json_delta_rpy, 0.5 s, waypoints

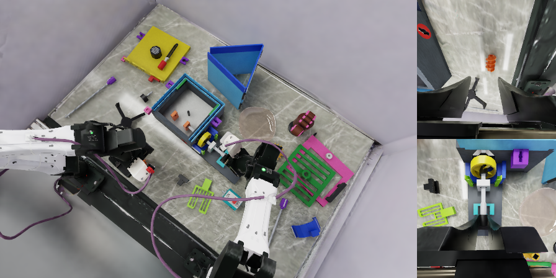R 352 -133 72, 5 72 -69, 100 -6 1, 22. L 171 147 86, 5 -26 -96, -99 9 -8, 69. Camera 201 -149 883, 20 15 -97, 58 -81 0

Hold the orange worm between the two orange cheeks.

{"right": {"position": {"x": 0.1, "y": -2.3, "z": -0.9}, "rotation": {"roll": -0.4, "pitch": 0.0, "yaw": -0.3}, "grip": 0.07}, "left": {"position": {"x": -12.2, "y": 0.7, "z": -10.8}, "rotation": {"roll": 1.0, "pitch": 5.0, "yaw": -1.1}}}
